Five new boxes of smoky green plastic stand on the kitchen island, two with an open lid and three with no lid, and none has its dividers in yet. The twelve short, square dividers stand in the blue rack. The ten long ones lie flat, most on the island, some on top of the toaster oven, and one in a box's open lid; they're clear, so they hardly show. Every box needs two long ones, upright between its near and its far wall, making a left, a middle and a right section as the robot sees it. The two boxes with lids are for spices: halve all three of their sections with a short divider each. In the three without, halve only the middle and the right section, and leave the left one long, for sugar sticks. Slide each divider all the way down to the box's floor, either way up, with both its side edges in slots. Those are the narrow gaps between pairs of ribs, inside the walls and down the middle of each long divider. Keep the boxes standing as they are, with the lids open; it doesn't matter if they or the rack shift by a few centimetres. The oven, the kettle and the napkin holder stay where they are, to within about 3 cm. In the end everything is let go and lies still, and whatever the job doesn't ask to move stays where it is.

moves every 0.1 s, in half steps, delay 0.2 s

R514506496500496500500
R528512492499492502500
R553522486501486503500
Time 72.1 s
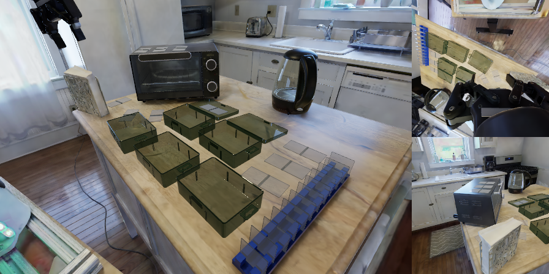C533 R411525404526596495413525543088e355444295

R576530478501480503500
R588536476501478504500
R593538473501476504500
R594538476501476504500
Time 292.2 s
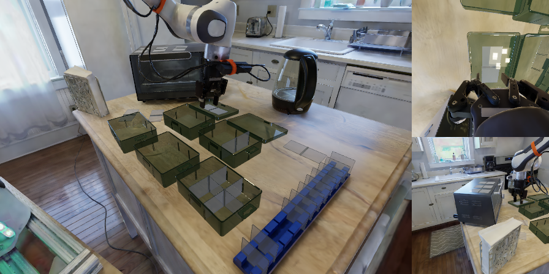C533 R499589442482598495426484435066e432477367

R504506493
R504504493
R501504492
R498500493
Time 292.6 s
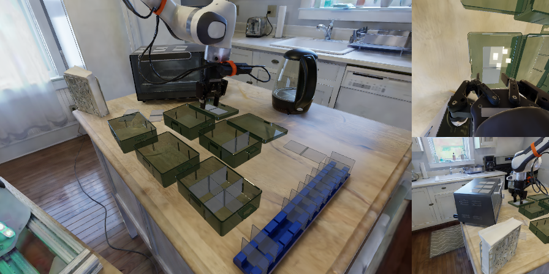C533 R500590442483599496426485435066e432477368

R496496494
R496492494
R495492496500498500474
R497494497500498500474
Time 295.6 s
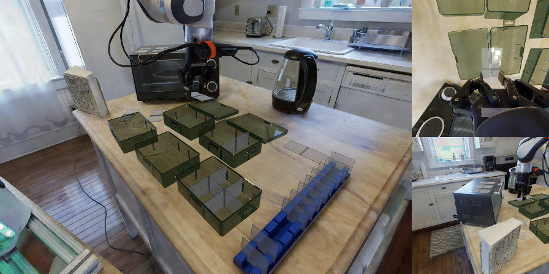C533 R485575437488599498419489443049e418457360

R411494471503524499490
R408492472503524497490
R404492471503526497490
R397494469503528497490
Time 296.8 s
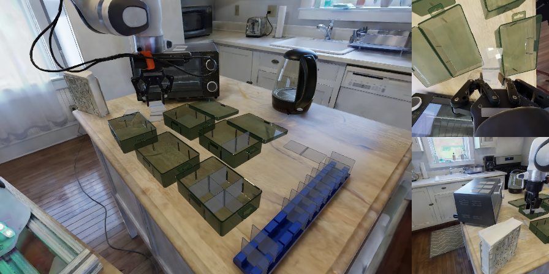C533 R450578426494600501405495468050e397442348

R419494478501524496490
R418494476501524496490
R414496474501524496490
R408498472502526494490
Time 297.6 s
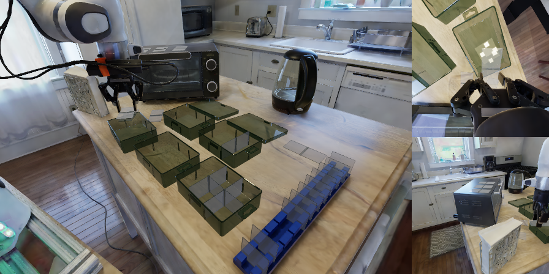C533 R427580419498600501401498486050e386438340

R454504487503516497490
R459502491501514498490
R465500493501514498490
R470498497501512498490
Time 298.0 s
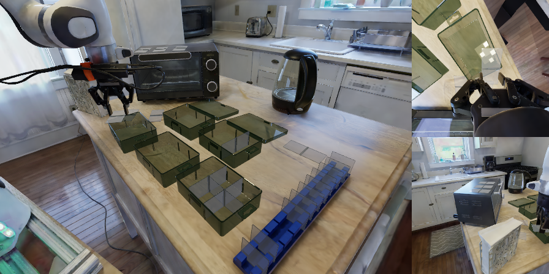C533 R420582416499600501400500492050e383437338

R475496498503510499490
R484500499503508499490
R487504500503508499490
R489506501500508500490
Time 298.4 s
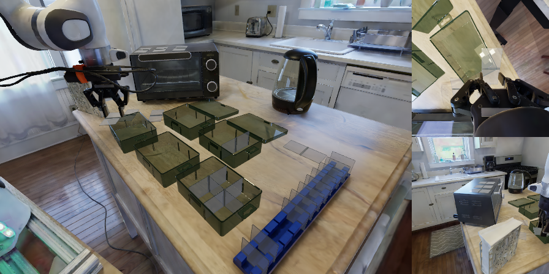C533 R418582416500600502400500493050e382437338

R491508503500506500490
R492506506
R491504508
R491504508
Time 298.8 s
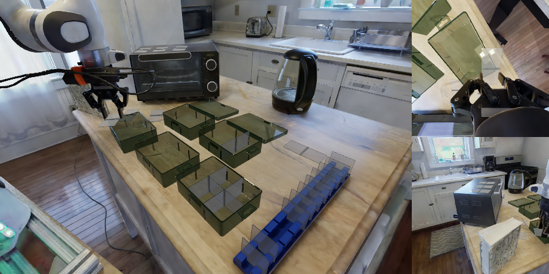C533 R417583415500600502400500494050e382437337

R491504508
R491504508
R491504508
R494504506
R499502504
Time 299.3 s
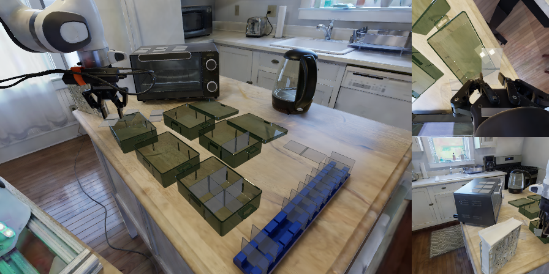C533 R417583416500600502400500495050e382437338

R504502501
R506500500
R504500501
hold
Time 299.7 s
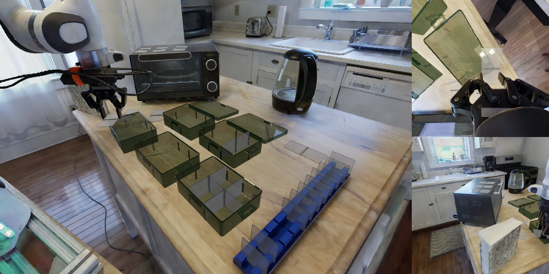C533 R416583416500600502400500497050e382437338

hold
hold
R501500503500500500517
R501500503500500500517
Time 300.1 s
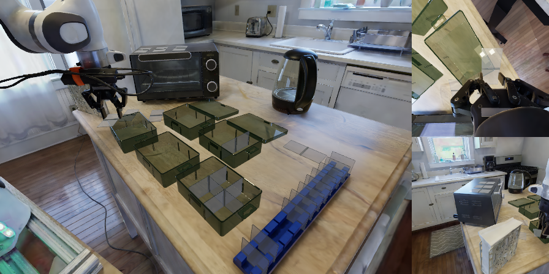C533 R416583416500600502400500497050e382437338

R501500503500500500516
R501500503500500500507
hold
hold
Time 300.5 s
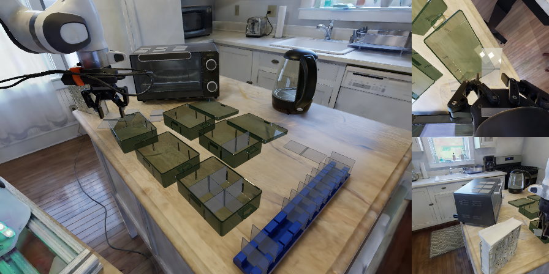C533 R416584416500600502400500497066e382437338

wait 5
R500492500497498489500
R500486500496498480500
R496482501498500474500
R492480499500500473500
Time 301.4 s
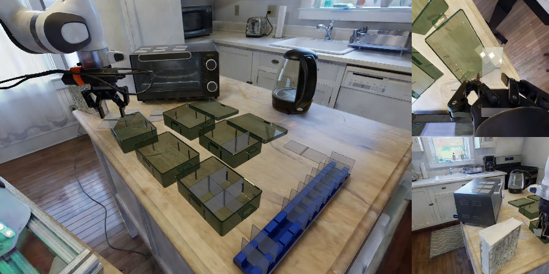C533 R417583416504600501400504496065e382437338

R490478497501500471500
R492478491503500472500
R490482486503502470505
R489484482503502470505
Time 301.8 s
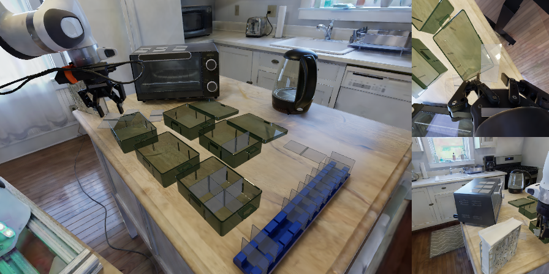C533 R415582419517598500402517495065e380437338

R487484481503502470505
R487484481501500471500
R490486480502500469500
R494488479500502468500
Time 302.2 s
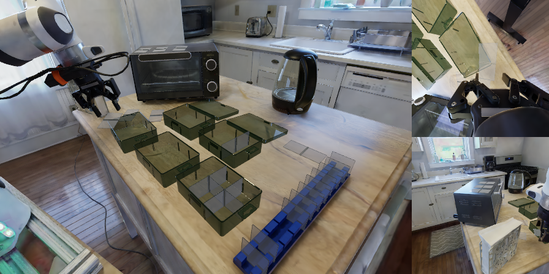C533 R413581419531595502405531496072e377437337

R497490478500502468494
R498490480500502468494
R501492484500502468492
R502494486500502468500
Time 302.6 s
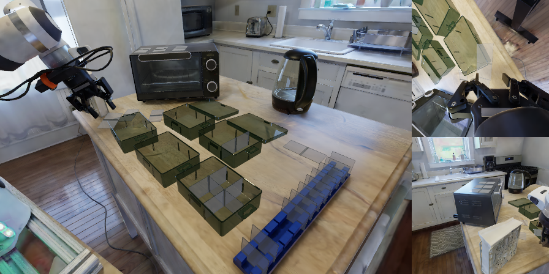C533 R410580418544590502410544496066e375437337

R502496488502502469492
R501500492502502469500
R502504494499502470493
R501508498498502472500
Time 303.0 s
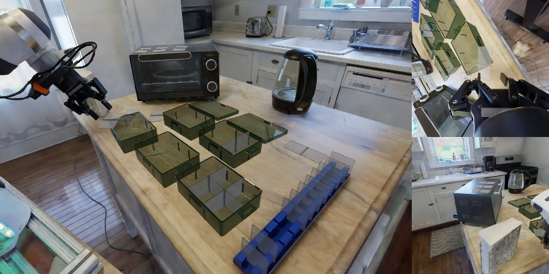C533 R410580416557582503418557497058e374437338

R499510502498502472492
R499512502498500472500
R503514503499500470489
R508518501500500468492
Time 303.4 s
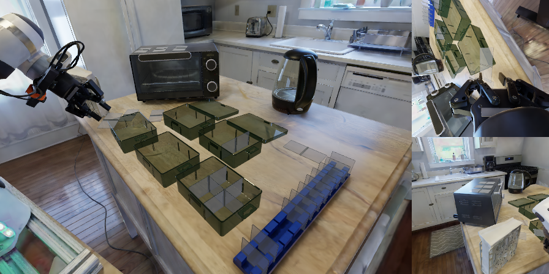C533 R411580416569573503427569497050e377438343

R512518502499500477489
R512518502499502485494
R513514500497502491500
R516510501498500493500
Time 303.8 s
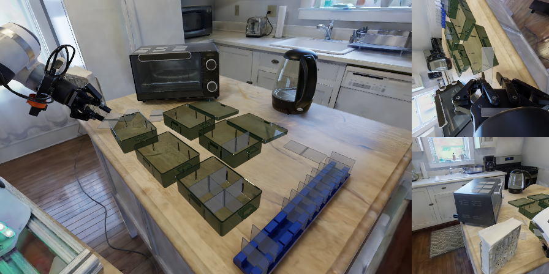C533 R412582416577564504436577498036e381440350

R520510498
R518508495
R515506492
R511504493
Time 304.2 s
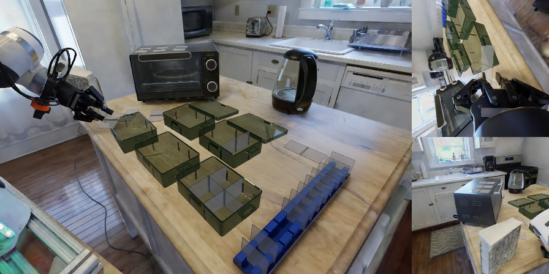C533 R414583417578562505438578498036e384442353

R508502494
R506502496
R503500497
hold
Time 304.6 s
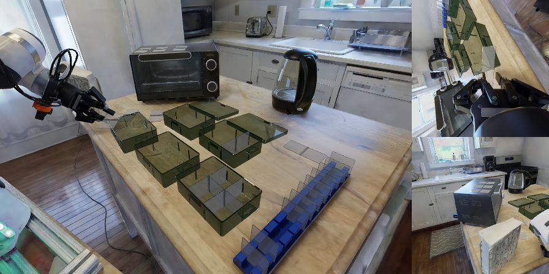C533 R415584417579562504438579498036e384442353

hold
hold
hold
hold
